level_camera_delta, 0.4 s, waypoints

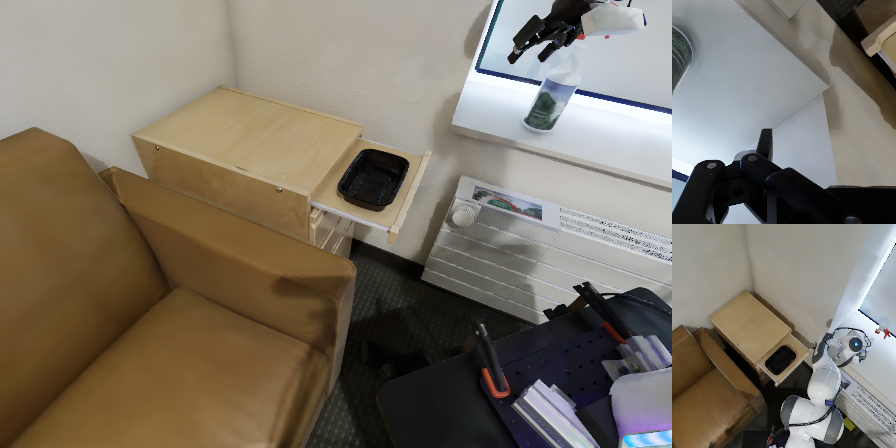R 460 240 807, -15 91 38, -94 -2 -34, 88. Camera 504, 5 71 71, 100 -6 0

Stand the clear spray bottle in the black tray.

R561468510509529500500
